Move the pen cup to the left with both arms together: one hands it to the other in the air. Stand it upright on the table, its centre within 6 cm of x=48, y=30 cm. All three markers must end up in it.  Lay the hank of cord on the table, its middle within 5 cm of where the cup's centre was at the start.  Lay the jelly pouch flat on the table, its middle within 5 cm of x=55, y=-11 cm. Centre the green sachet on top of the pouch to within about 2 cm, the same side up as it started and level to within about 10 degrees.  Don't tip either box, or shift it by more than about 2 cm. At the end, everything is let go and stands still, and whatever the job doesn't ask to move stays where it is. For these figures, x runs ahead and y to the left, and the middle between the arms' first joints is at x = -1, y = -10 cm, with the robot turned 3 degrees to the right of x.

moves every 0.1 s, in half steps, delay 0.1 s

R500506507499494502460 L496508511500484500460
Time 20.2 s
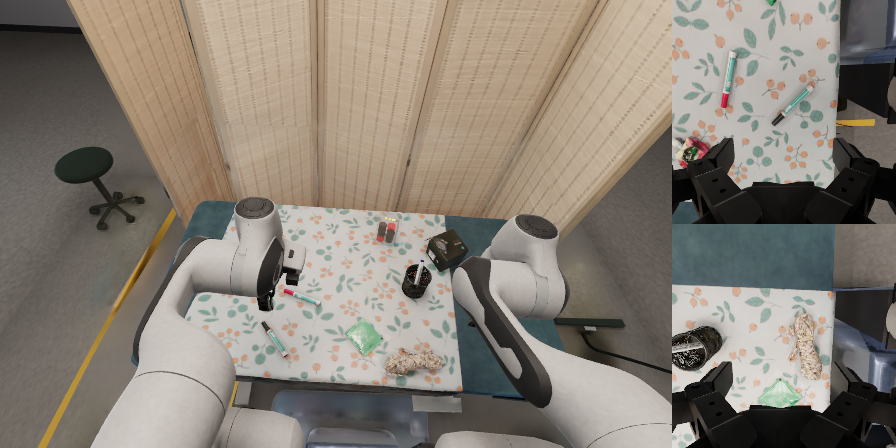C550 R587693340499600502490502401085e577612221 L462696350498600501489501401085e452611232

R500510516496488502460 L494516522498468499460
R499520530497482505460 L490532542498446499460
R500522539498478508460 L489538556498430499463
R501530547500472512466 L487542564499424502472
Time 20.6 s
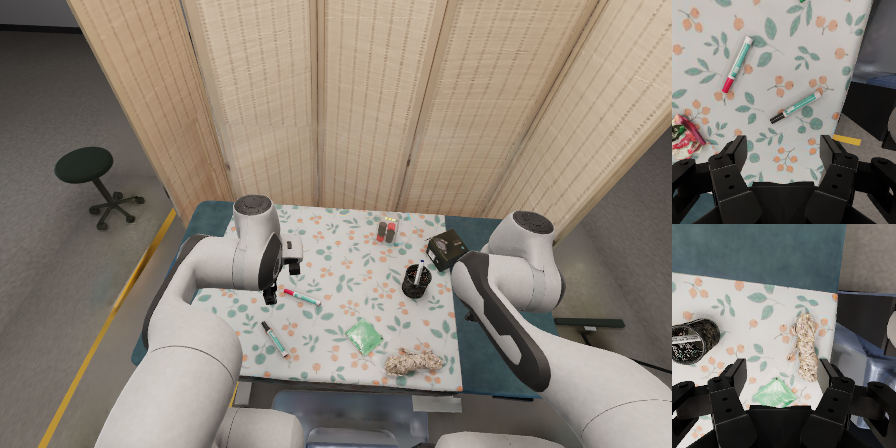C550 R587696343497600500500500400057e579609226 L460700356499600500520500402059e455609239

R502534552500466512476 L487542564500418500482
R500540560499462511486 L487542566500416500491
R499540562496460511495 L486544565500418500500
R500538564496460511500 L486544565500418500500
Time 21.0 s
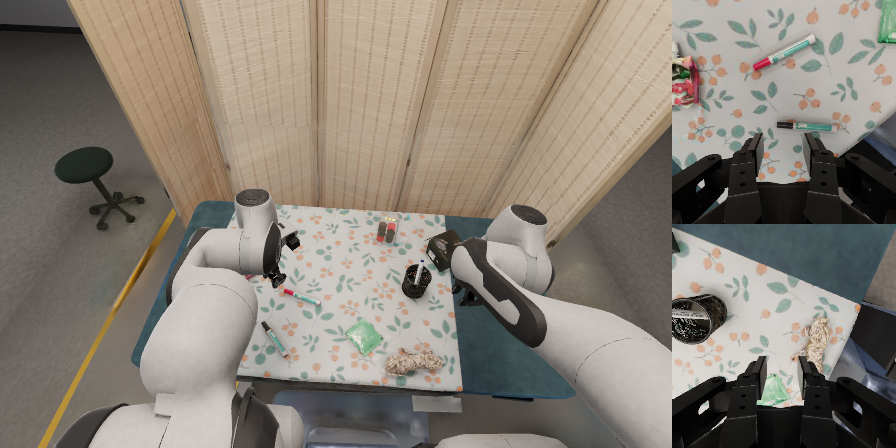C550 R587703353490599497526500404028e583605241 L457710369499600499574500433036e459604257

R503538564496462511500 L486544565500416500500
R502540561496462511500 L485544563500416500500
R500538560494462510500 L486544565500418500500
R503538559492462509500 L486544565499418502500
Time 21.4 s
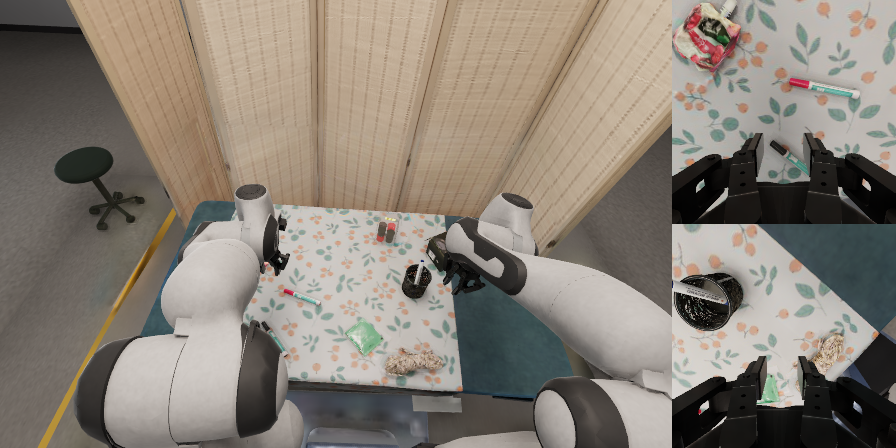C550 R588712366484598490553500415028e584604262 L454719382501600499600499490036e458604275

R501536558492462509500 L484544564499416502500
R502536557492462509500 L483544566501416503500
R503534555491464508500 L485544567502418501500
R500532556491464508500 L484544564500418500500
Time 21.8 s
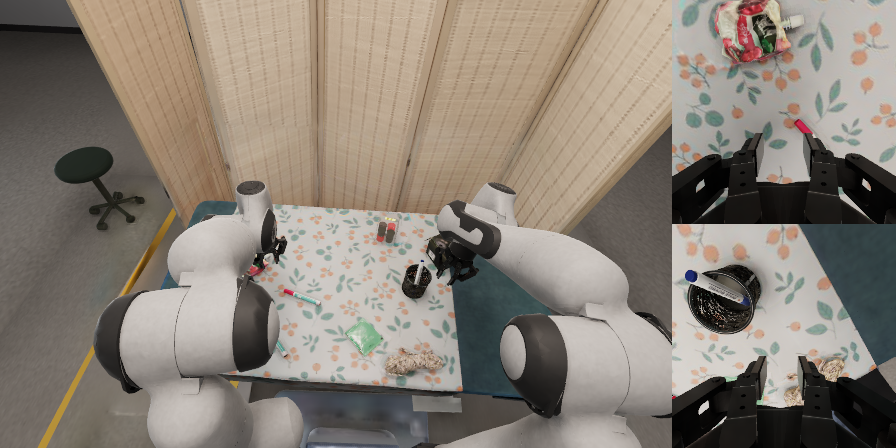C550 R588720377482596479575500434028e582608283 L451728395501600499585499552036e453607292

R500534556492464507500 L483544566499418502500
R501534554490466506500 L483544566499416502500
R503532550491468504500 L487546566499416502500
R504526546491472504500 L484546564499418502500
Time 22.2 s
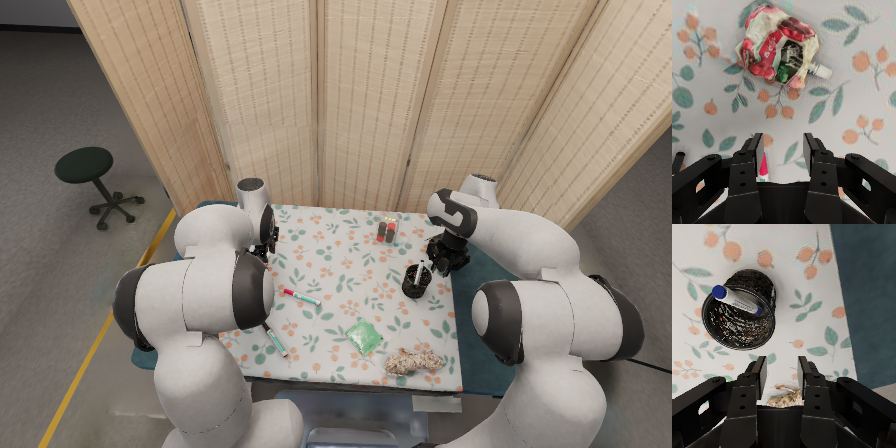C550 R588727388484594469590500456028e580616300 L447738408502600500537500593036e450613307

R504522537492476502500 L481544565499418502500
R503516527495482501500 L485540563501424503500
R503512523497486501500 L489538556499430502500
R501510514497488501500 L492528542500446500500
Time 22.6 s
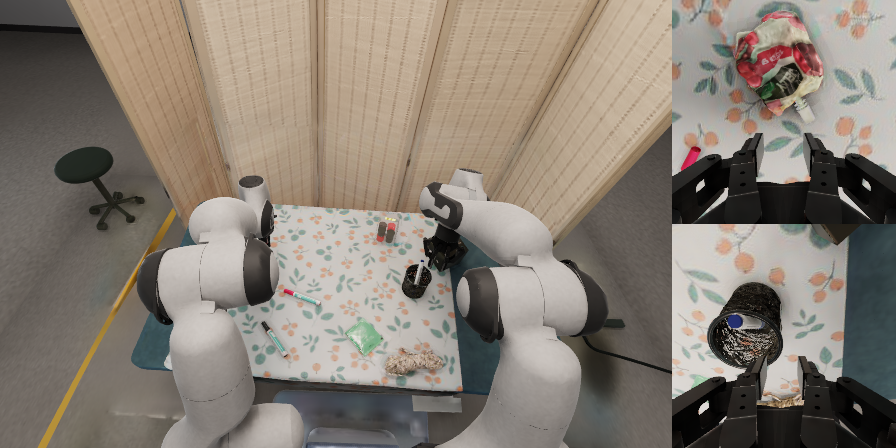C550 R589732395488592463596500471028e580623311 L443747421500600500478500598036e449622319

R502508513496490500500 L493522533500462500500
R501506510 L494508515500480500500
R501502505 L500502504
Le511500501
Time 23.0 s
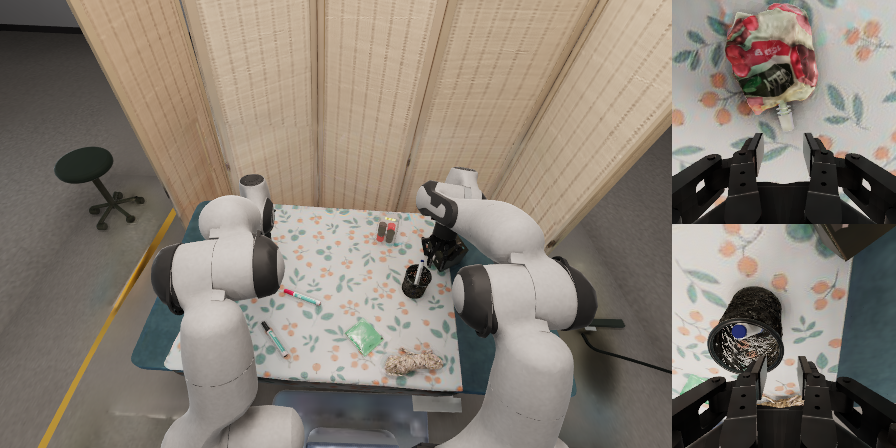C550 R589733397490591460597500476028e580626314 L442750427500600501456500590036e451626325

hold
hold
hold
hold
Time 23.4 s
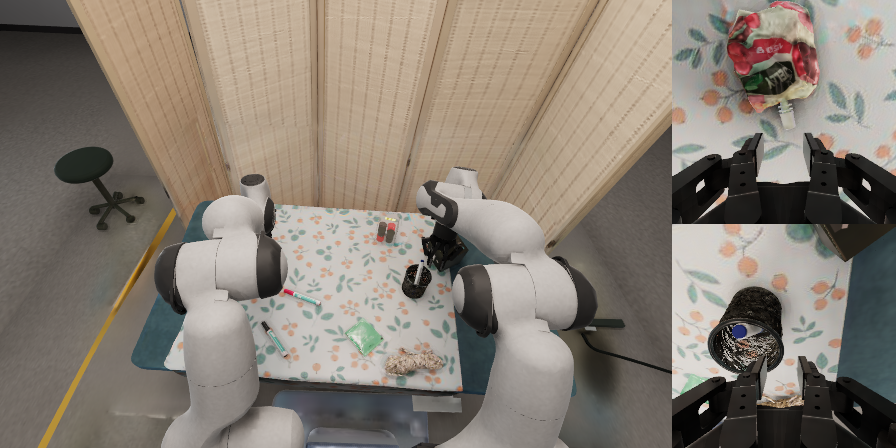C550 R589733397490591460597500476028e580626314 L442750426500600500456500590036e452626325

hold
hold
hold
hold
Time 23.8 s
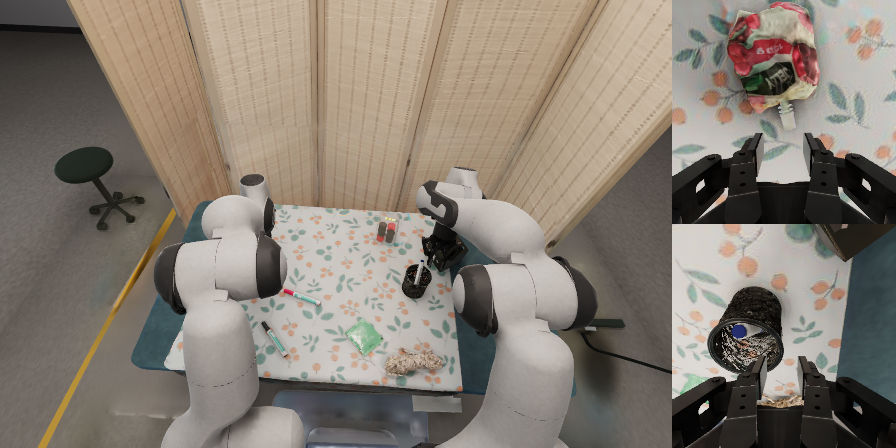C550 R589733397490591460597500476028e580626314 L442750426500600500456500590036e452626325

hold
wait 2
R496522491500504500500 L496522500
R491542483500506500500 L492544502
R487558479502506501500 L491560504
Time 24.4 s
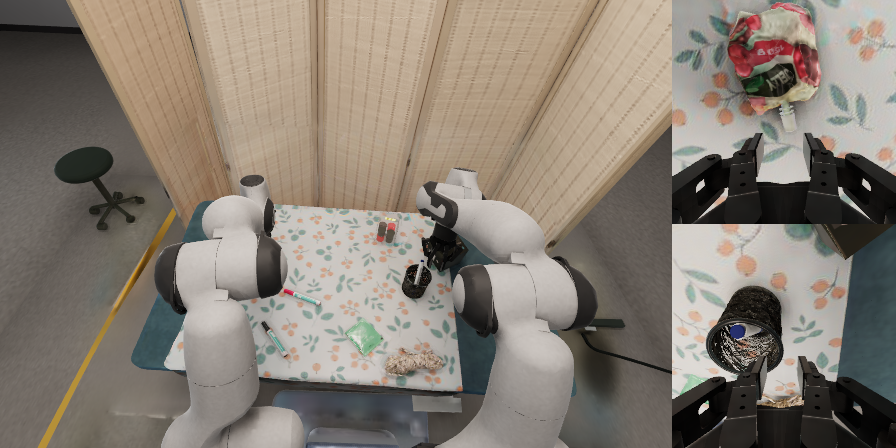C550 R588735396490591460597500475028e580626314 L442752426500600500456500590036e452627326

R489558480502506501500 L494558506e515532530
R492540486 L497538505e522522522
R494530490 L501526505
R496516495 L502518504
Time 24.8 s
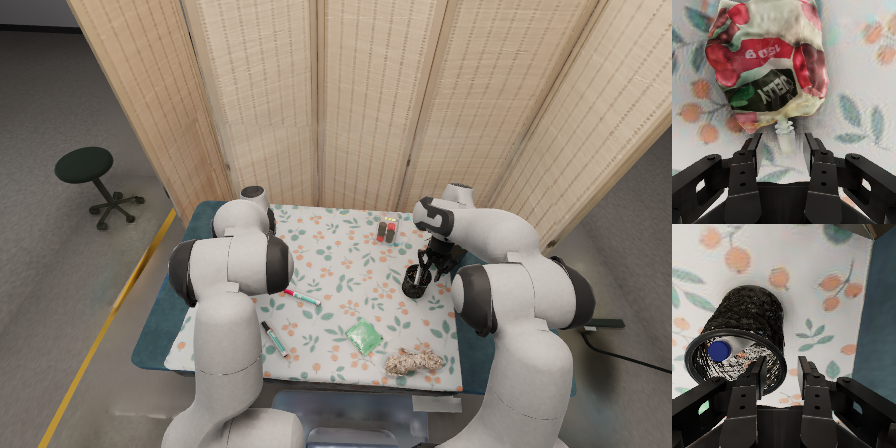C550 R587745392488591460596500472028e580627314 L441763426500600500456500590036e454632330

R498514496 L496514502
R499510497 L498508503
R498508499 L500506504e517508507
R498504499 L500506504e518508505
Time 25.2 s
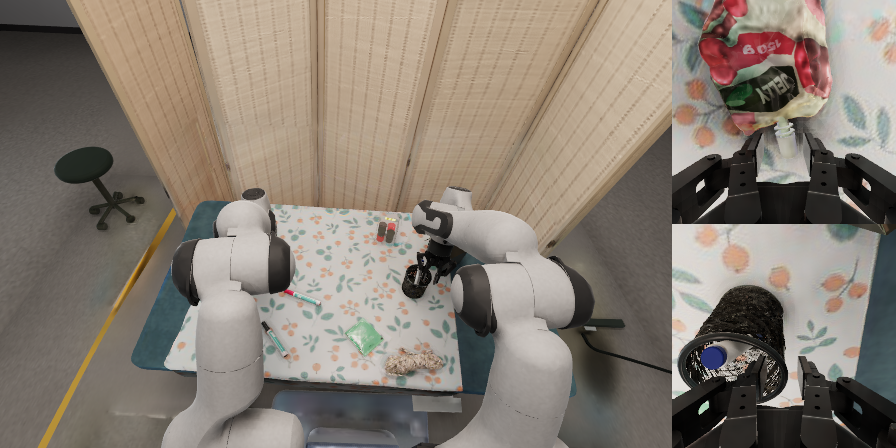C550 R586747391488591460596500472028e579627314 L440765426500600500456500590036e455633331

L501504503
hold
hold
hold
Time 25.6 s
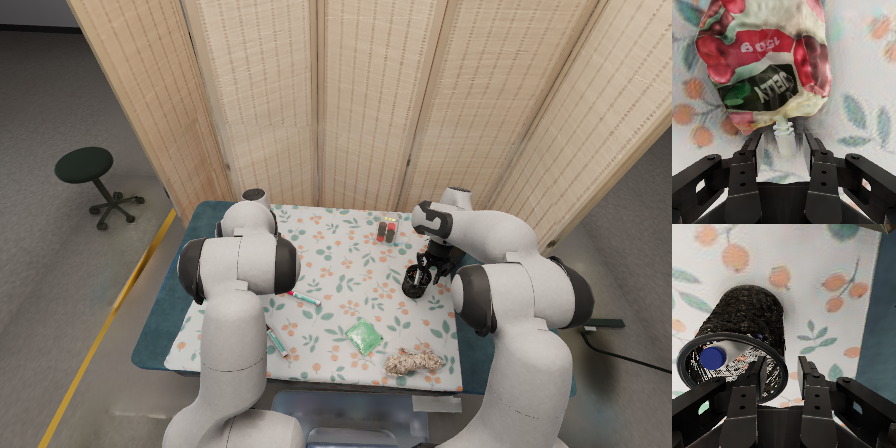C550 R586748391488591460596500472028e579627314 L440765426500600500456500590036e457634332

hold
hold
hold
hold
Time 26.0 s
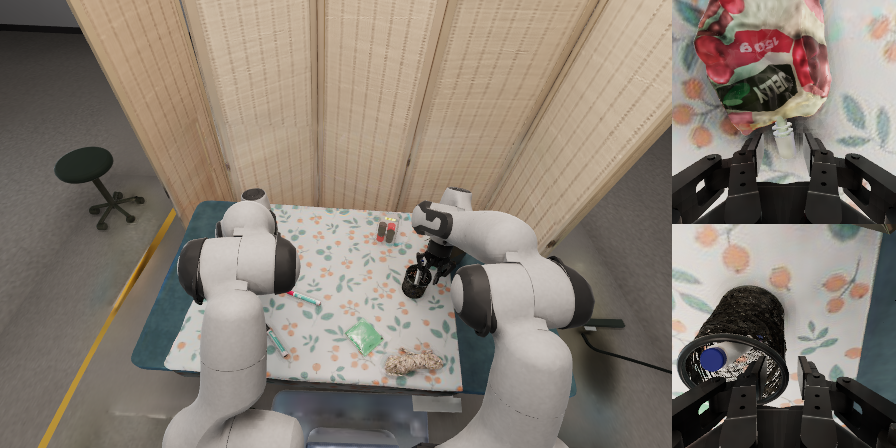C550 R586748391488591461596500472028e579627314 L440765426500600500456500590036e457634332

hold
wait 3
R500502500500500500472 L500500500500498500464
R500502500500500500472 L500502500500498500464
R500502500500500500476 L500502500500500500467
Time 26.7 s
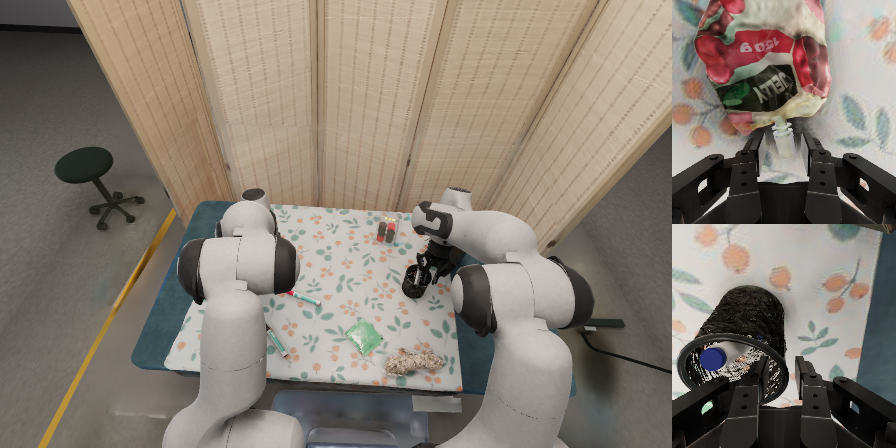C550 R586748391488591461596500472019e579627314 L440765426500600500455500589028e457634332

R500500500500500500485 L500500500500500500476
R500500500500500500494 L500500500500500500482
R500500500500500500494 L500500500500500500482
R500500500500500500494 L500500500500500500482
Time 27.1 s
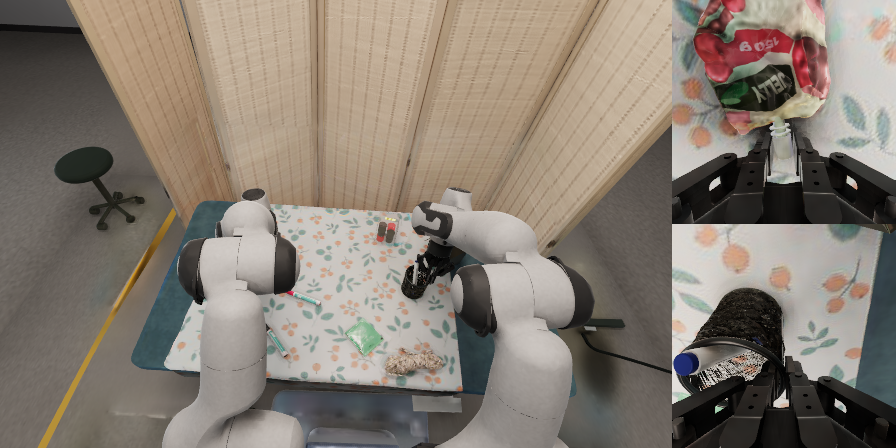C550 R586748391488591461596500472006e579627314 L440765426500600500455500589018e457634332

R500490500 L503476499
R500478500 L503452499498502499490
R495460497500506500494 L538436482497522501490
R492450493498514499494 L568442465499540502484
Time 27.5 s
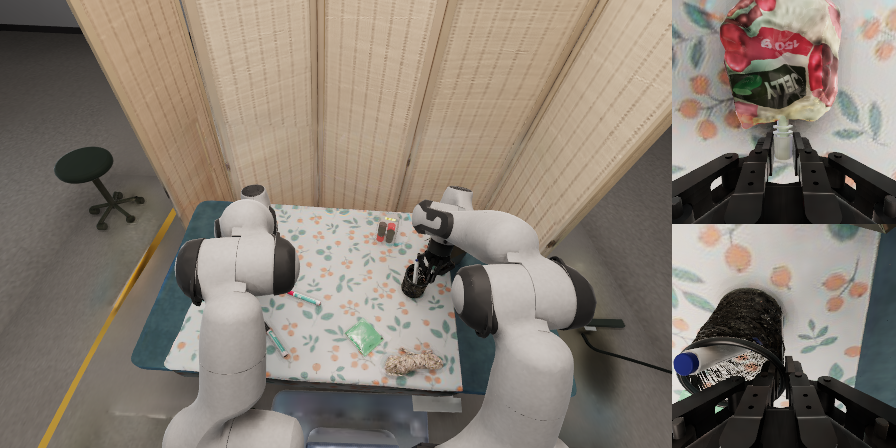C550 R586745391488591461596501471006e579626313 L441760426500600500459500591016e457631329

R485460489500522500494 L605474449502554501484
R484474488500526500494 L610494445501562498484
R483488486500526500494 L610504445501568498490
R482490487500526500494 L614498446500570500490e531476467
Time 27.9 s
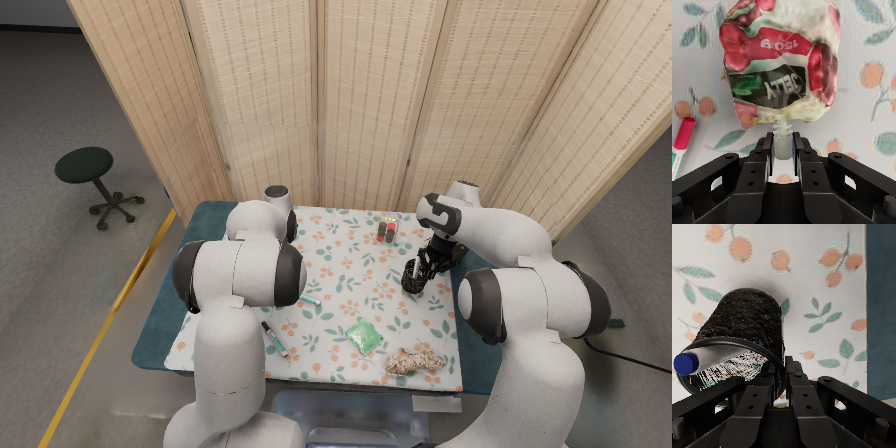C550 R583738389482591464590500456006e580621308 L463754417500600499500501600016e461623321

R481492489500528500494 L621496442502570501490e534478464
R481494489500528500494 L623496442502570501490
R482496487500530500494 L617498445503568499490
R478496485500532500494 L612498445501568498490
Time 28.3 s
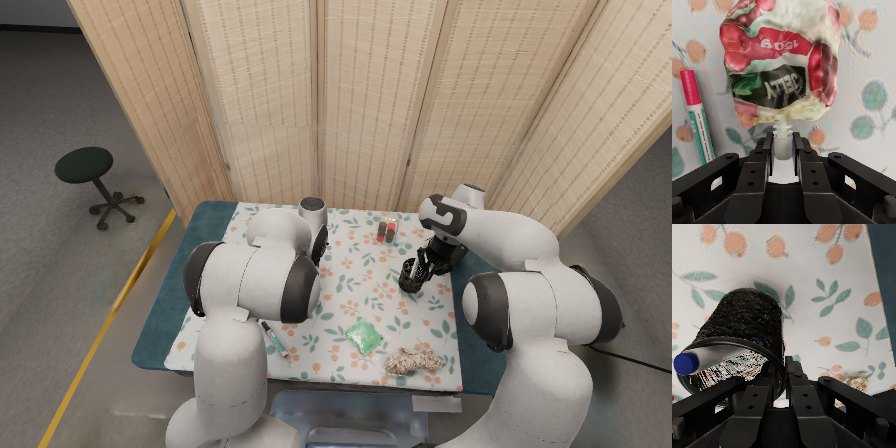C550 R579737387474591468578500438006e580619305 L489754405500600499552501586016e468619315

R477494484500532500494 L617496445501570498490
R476494486500534500494 L620498444500570500490
R476494486501536498494 L608500449500564500490
R478494485501536498494 L596504453500558500490
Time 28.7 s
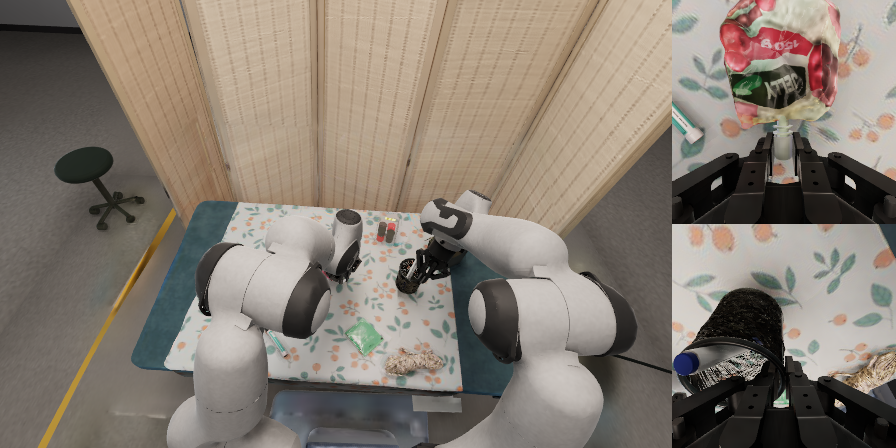C550 R574736384467591475560500420006e580615299 L515754393500600499588500548016e472618312

R477494484500534500494 L563526471500540500490
R477494484502534501494 L541546484500522500490
R480496486500530500494 L513550498500510500490
R480496486500528500494 L503536502
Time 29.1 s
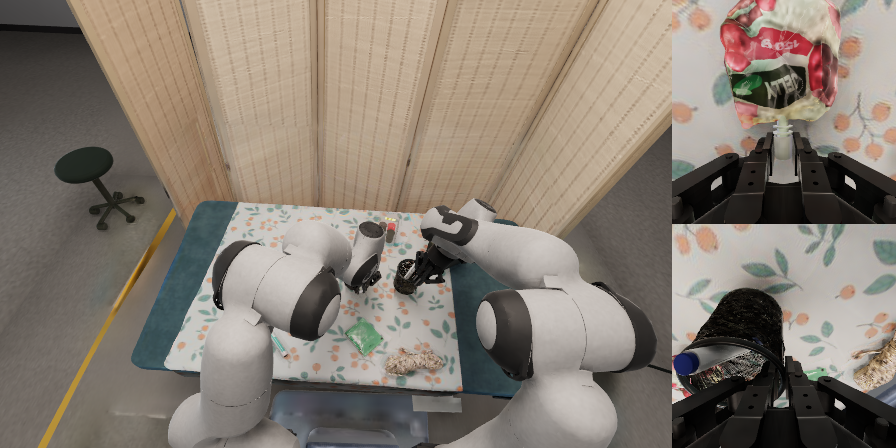C550 R570735381462591484538500408006e580612293 L527760386500600499597501523016e477621314

R486496492500520500494 L500514504
R491498495503514499494 L499510502
R493498496500510500494 L500512500
R492496498500508500494 L500510500
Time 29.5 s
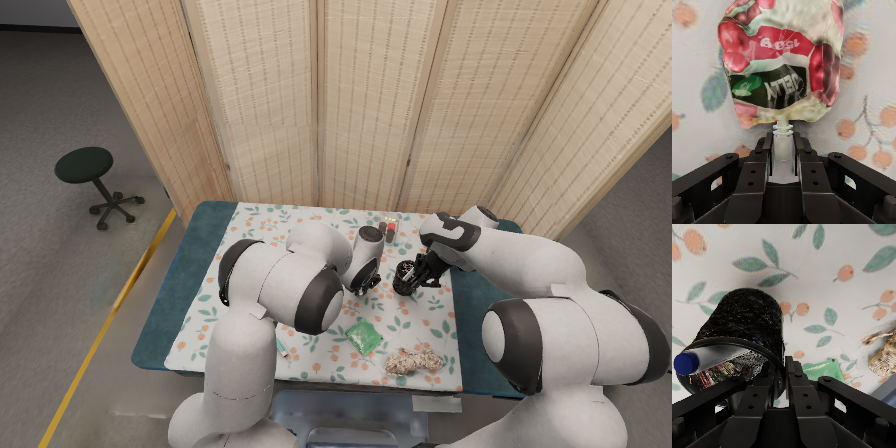C550 R568735380460591490525500403006e580610289 L527764387500600499597500522016e478623317

R496498500 L500506500
hold
hold
hold
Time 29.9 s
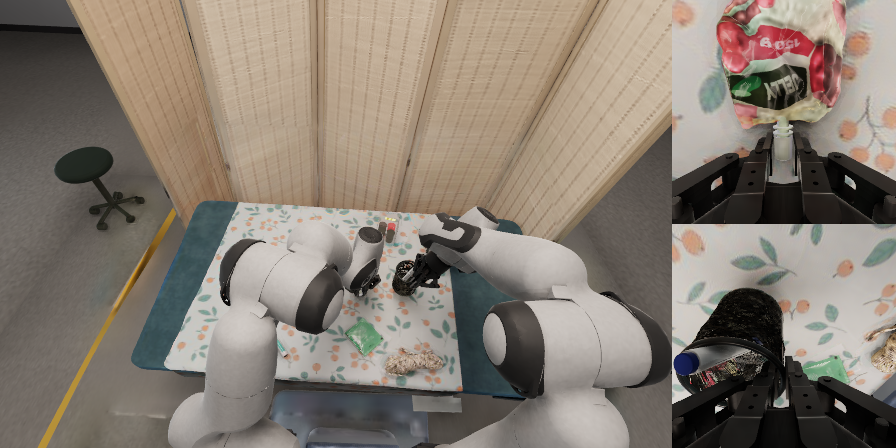C550 R567734379460591491522500403006e579609288 L527765387500600499597500522016e478624317

L500500500502500501514
R498498499 L500500500501500498514
L500500500501500498514
L498500499500500500508
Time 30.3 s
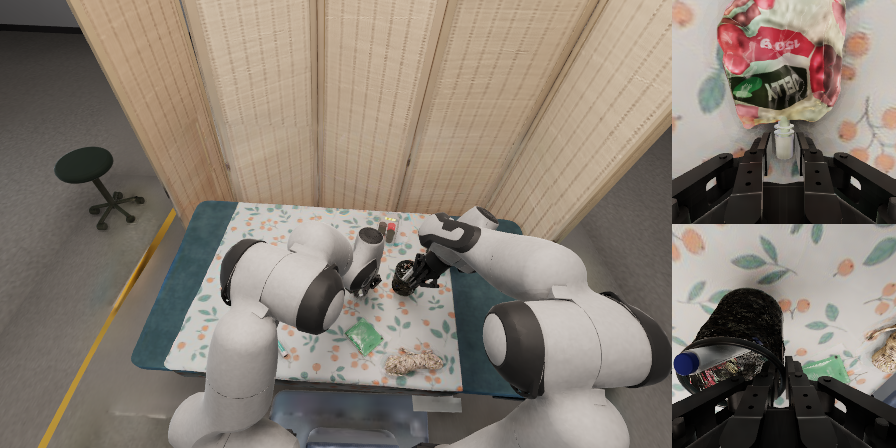C550 R567734379460591491522500403006e579609288 L527765387500600500597500523026e478623317

R496500495 L501476498
R490500494 L501454498
R483500490 L500410500502504501500
R479500488 L499388497503510499500
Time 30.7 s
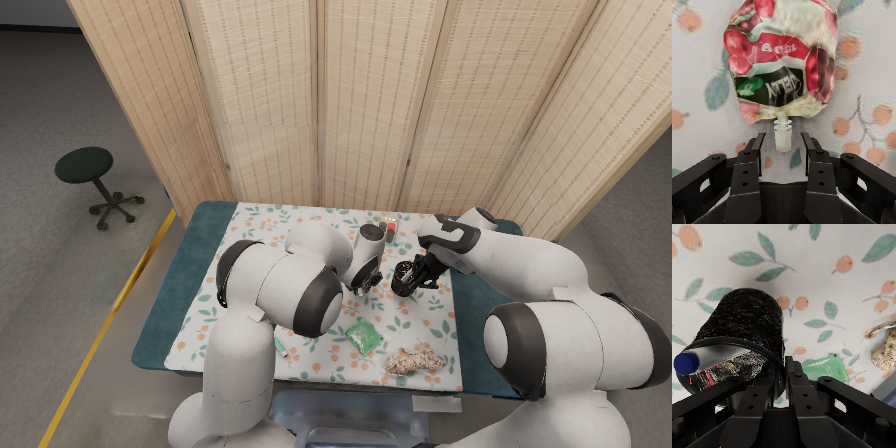C550 R565734378460591491522500403006e579609287 L528759387500600500598500522031e477621313

R473500482 L503372495507526500500
R471500479 L504374493511538501500
R464498475 L508388493519552499500
R459500474 L509400496524566498500
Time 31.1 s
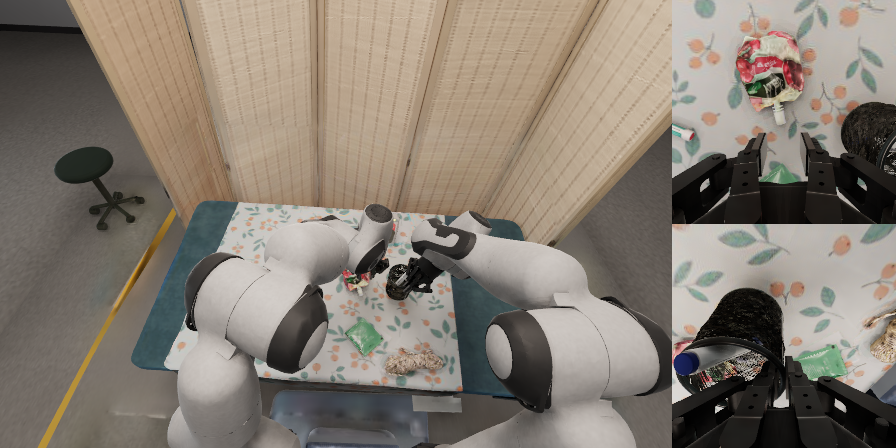C550 R560734375460591491523500403006e579608284 L529733387500600508600500498031e471611299

R459500474 L509440496525572493500
R463500476 L509470496524574491500
R470500480 L514496496520568486500
R484498491 L506500497511542488500
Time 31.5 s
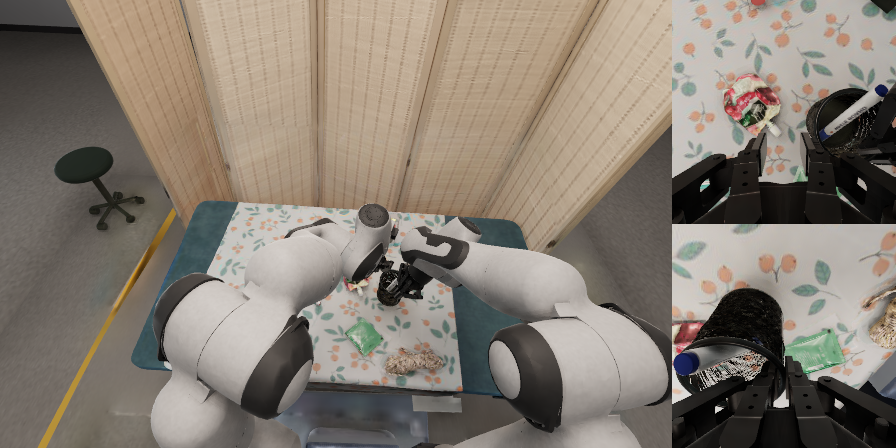C550 R552734370460591491523500403006e578607280 L532720387513597522585501447031e467606287

R486500492 L506498497509538489500
R492500493 L507496500509536492500
R487500490 L506500497510538487500
R493498496 L505502496509538489500
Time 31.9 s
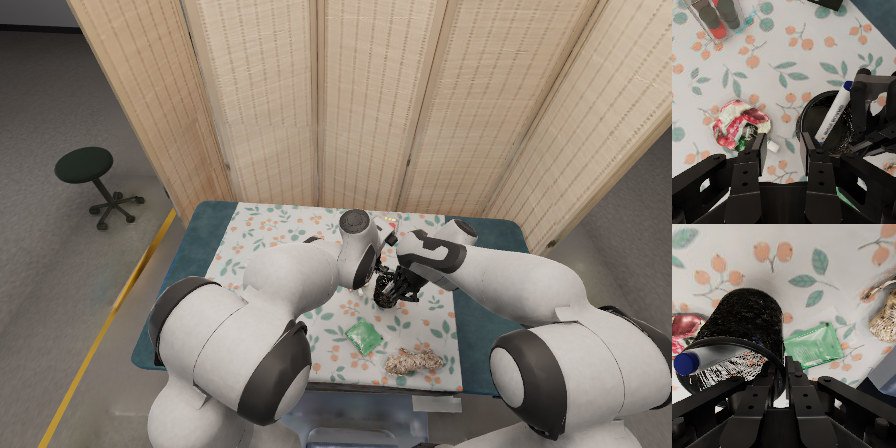C550 R549734368460591491522500403006e577606279 L534721386527594523566500425031e467606286

R490498494 L511496497508540486500
R493500496 L509498496507538488500
R491500495 L511498497506540485500
R492500498 L509498501504544484500
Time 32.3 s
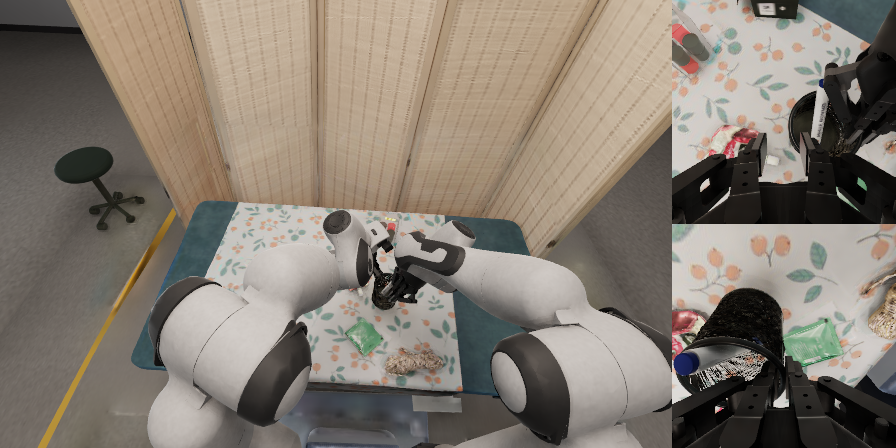C550 R548734367460591491522500403006e577606278 L535720385541589519541500409031e467606286

R491500495 L505498503502530488500
R491500495 L502498504502516492500
R497500498 L503500499502506497500
L504500498
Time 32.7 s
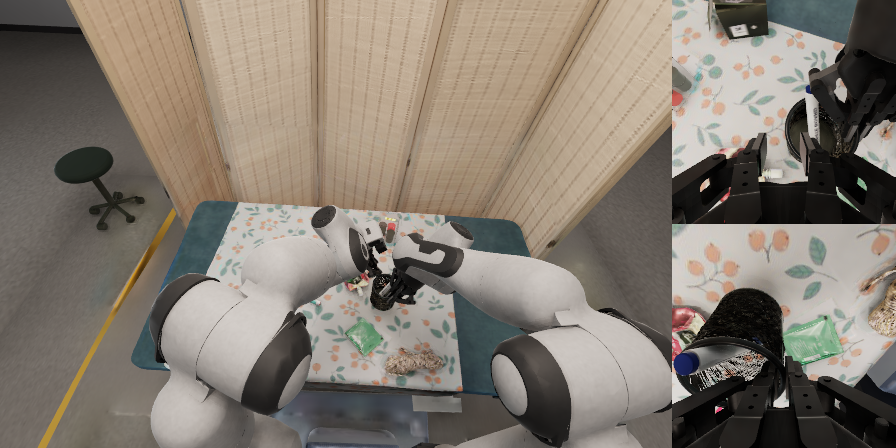C550 R547734366460591491522500403006e577606278 L536720385550586512523500403031e466606288

hold
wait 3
L503520499500488500500
L508540498500474500500
L517554498502474501500
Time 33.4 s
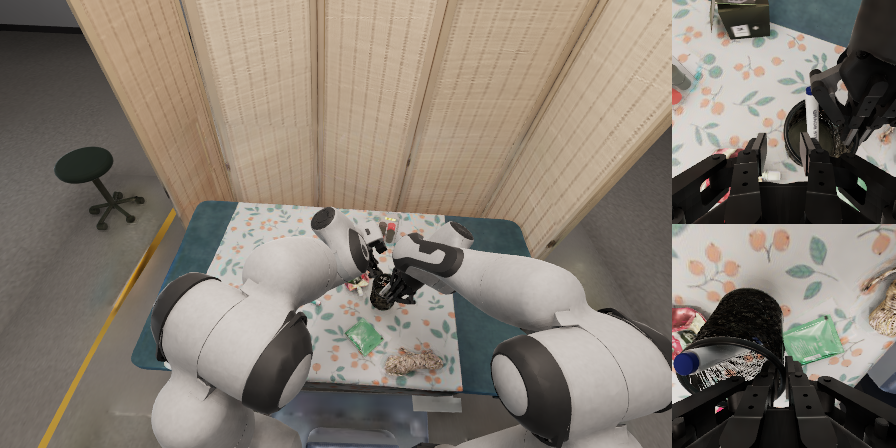C550 R547734366460591491522500403006e577606277 L537722386550586514529499404031e467607289

L522548501502482501500
L517528510500492500500
L510520510
L509512505
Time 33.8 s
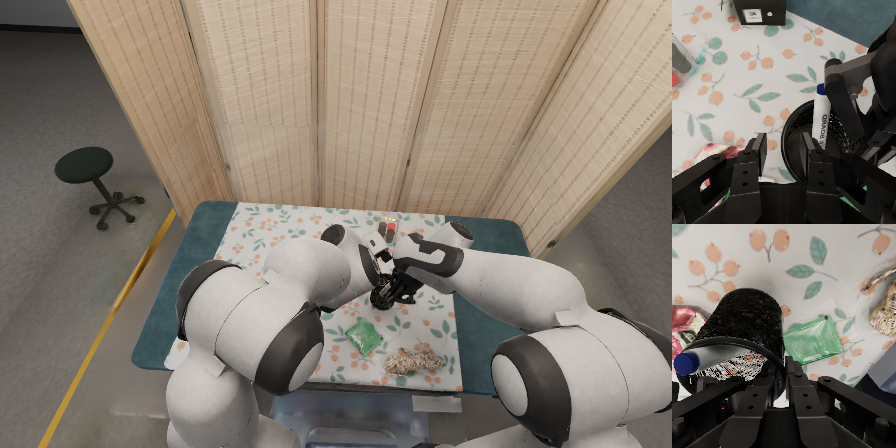C550 R547734366460591491522500403006e577606277 L540731386547586519539499408031e471609295

L506510501
L504506500
L503502502
hold
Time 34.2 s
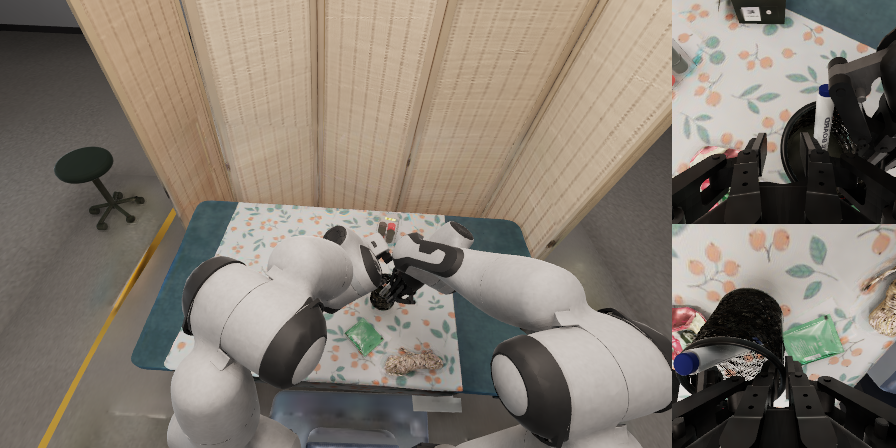C550 R547734366460591491522500403006e577606277 L541733386547586519539499408031e472610297

hold
hold
hold
L502502501502500501470
L502502501502500501470
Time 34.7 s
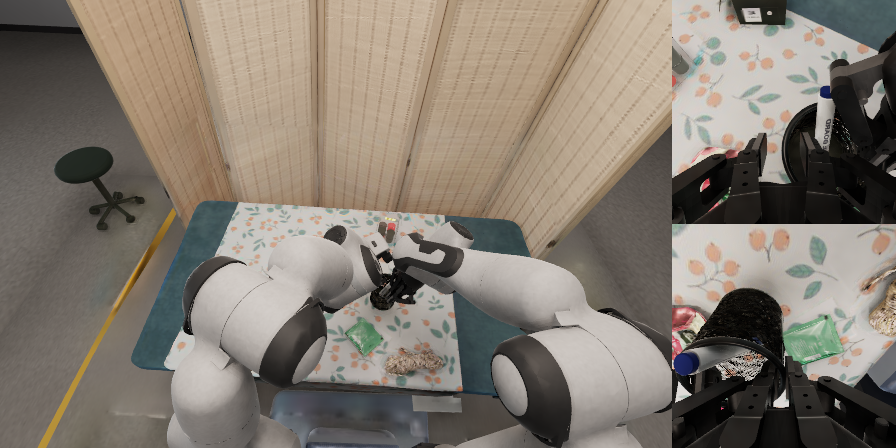C550 R547734366460591491522500403006e577606277 L541733386547586520539500408029e472610297

L501502498500500500472
L500500500500500500482
L496498502500500500491
L498498503500498500492
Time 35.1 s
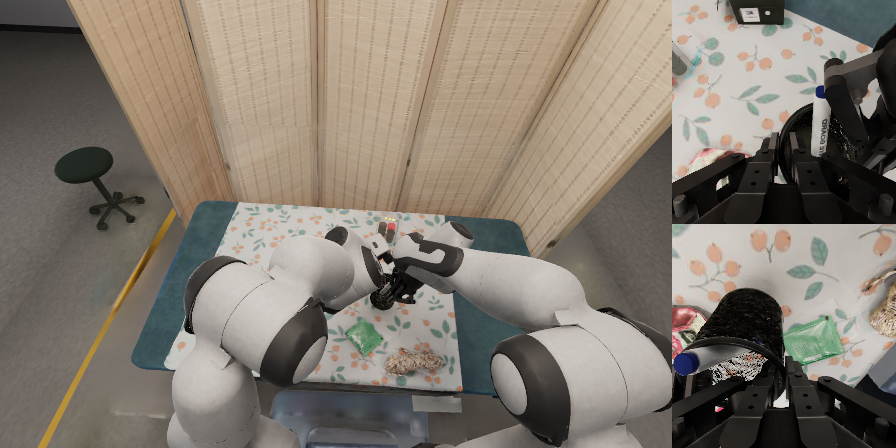C550 R547734367460591491523500403006e577606278 L542733386547586519538500408008e472610297

L498498503500498500492
L499500502500498500492
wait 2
R499498497500500500522 L498500503
R499498497500500500522
R499498497500500500520
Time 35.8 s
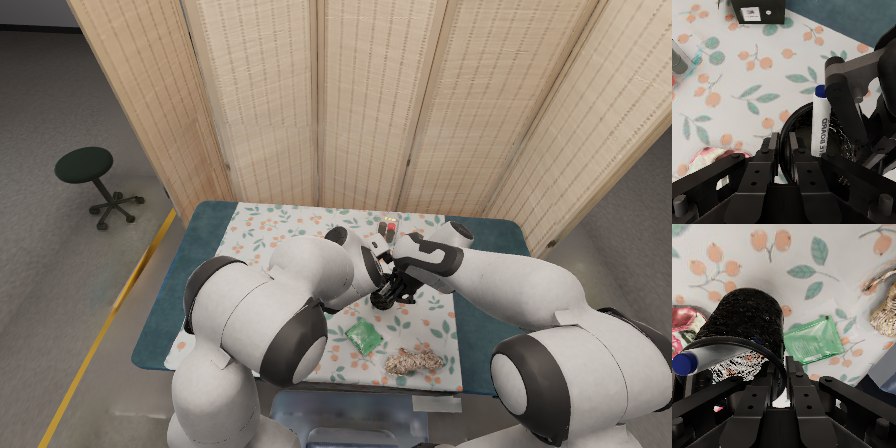C550 R547734366460591491522500403012e577606278 L541733386547586520539500408008e472610297

R500500500500500500511 L504500498500502500493
R511478504 L503500495500502500493
R519456506 L501500498500502500493
R535430504
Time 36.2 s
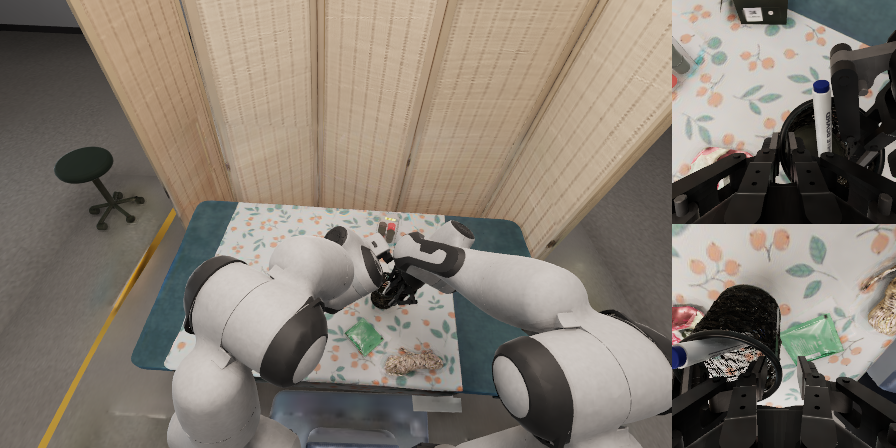C550 R547732366460591491522500403028e578605276 L541733387547586520539500408007e472610297

R539422500499500497500
R539466472502502488500 L474500501500502500493
R532510444504502481500 L450500503500506500493
R529558408506504473500 L405500508500510500493
